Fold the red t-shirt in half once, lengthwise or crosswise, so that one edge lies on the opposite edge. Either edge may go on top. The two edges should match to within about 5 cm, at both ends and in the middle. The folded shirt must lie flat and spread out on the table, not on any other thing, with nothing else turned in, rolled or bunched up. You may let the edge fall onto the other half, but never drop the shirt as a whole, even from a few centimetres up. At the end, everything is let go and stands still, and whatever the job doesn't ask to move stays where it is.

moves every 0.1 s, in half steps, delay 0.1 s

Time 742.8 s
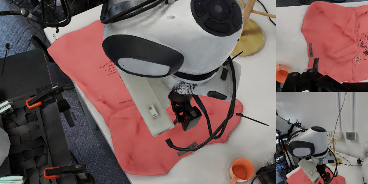C561 R514669335491599514456483588087e419540327

R608682502497494499500e687594540
R589668504499494498500e658596534
R572648504499494498500e630590525
R555618503e599578518
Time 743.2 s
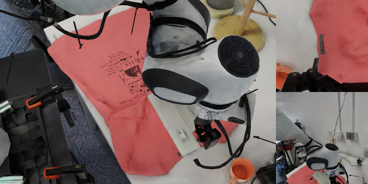C561 R528695335492599511454486588087e445550333

R542578503e566556509
R529542504e537534503
R523514504
R517500506
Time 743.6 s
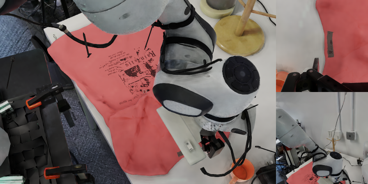C561 R532708334492599510453488587087e455559335

R513496506
R510498505
R506500504
R505500502
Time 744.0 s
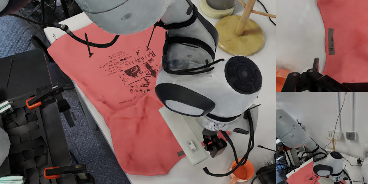C561 R533707335493599510453487587087e456559335

hold
hold
hold
hold
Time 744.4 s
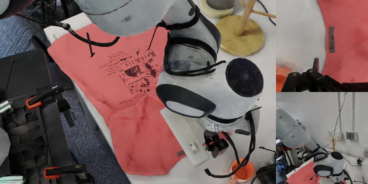C561 R534707335493599512452487587087e456559335

hold
hold
hold
hold
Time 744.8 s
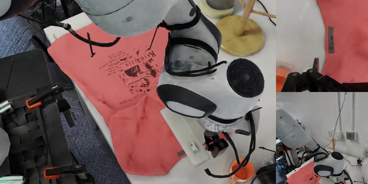C561 R534708335493599512452486587087e456560335

R499514481499502498460
R498530462499504498460
R497552458499504498460
R501570463497504499469
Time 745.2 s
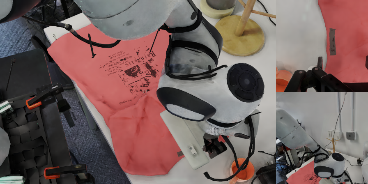C561 R533709333492599513453485587071e458561334

R503568480497502497477
R507558495497502497486
R510542503498500494495
R510528503
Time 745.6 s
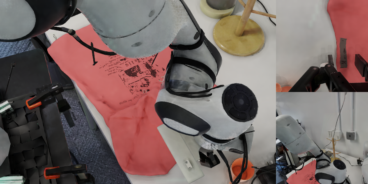C561 R532718329491599512455485588043e462565333

R511520500
R507518497
R507512497499500496460
R507510497499500496460
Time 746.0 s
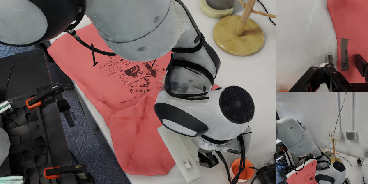C561 R532721330492599513455485588043e464567333

R509506496499500496460
R507506495499500496469
R500508494497500497477
R497510497497500497487
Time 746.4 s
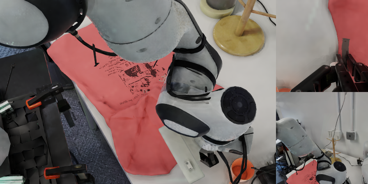C561 R533721330492599513455485588012e464568333

R497508499497500497490
R497508499497500499490
R497508499497500499490
R497506499
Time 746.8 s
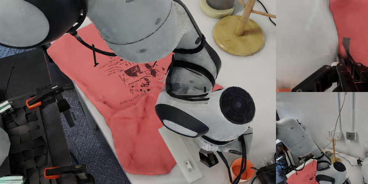C561 R533722330493599513455486588010e464568333

R497506499
R497506499
R497506499
R499466496495500498490
R502426495495500498490
R508380493492500497490
R509338490490500495490
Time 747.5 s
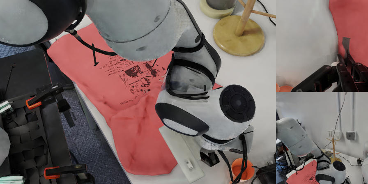C561 R534721330494599512454486588010e464568333

R499358492491502499490
R496348489492502501490
R497344482492504501490
R508334476490504502490
